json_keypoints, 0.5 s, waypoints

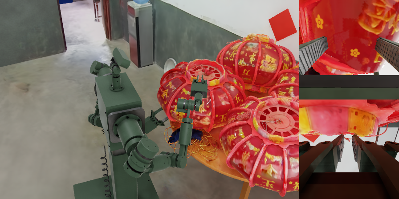R 609 130 431, 50 86 -5, -87 50 -1, 17. L 437 225 137, 83 -6 55, -54 7 84, 85. Base. Head 0 34. Camera -183 -1199 1298, 27 78 -56, 95 -33 0
{"right": {"points": [548.8, 26.2, 437.5, 624.8, 120.6, 431.2, 592.8, 139.2, 430.9]}, "left": {"points": [336.7, 231.9, 71.0, 408.2, 228.5, 180.8, 465.5, 221.6, 92.8]}, "base": [0.0, 0.0, 0.000], "head": [0.000, 0.588]}

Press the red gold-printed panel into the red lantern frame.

{"right": {"points": [554.9, 42.5, 437.3, 631.8, 136.4, 429.4, 597.1, 156.3, 429.0]}, "left": {"points": [344.7, 237.4, 67.0, 411.8, 237.2, 179.4, 472.6, 232.1, 94.2]}, "base": [0.0, 0.0, -0.007]}
